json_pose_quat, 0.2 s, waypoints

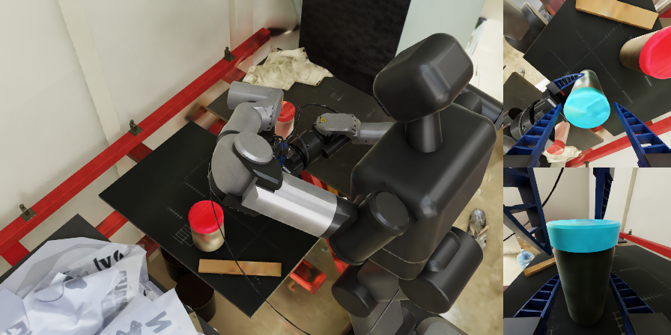R 368 105 80, 17 98 -10, 99 -17 0, 79. L 370 102 169, 0 0 -100, 62 78 0, 101. Camera -157 756 1295, 38 -46 -80, -77 -64 0
{"right": {"position": [0.368, 0.105, 0.080], "rotation": [0.431, -0.568, -0.479, -0.512], "gripper": 0.079}, "left": {"position": [0.370, 0.102, 0.169], "rotation": [0.001, -0.330, -0.944, -0.001], "gripper": 0.101}}

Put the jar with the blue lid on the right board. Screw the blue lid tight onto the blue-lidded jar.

{"right": {"rotation": [0.431, -0.568, -0.478, -0.513], "gripper": 0.038}, "left": {"position": [0.369, 0.103, 0.186], "rotation": [0.003, -0.327, -0.945, 0.002], "gripper": 0.102}}
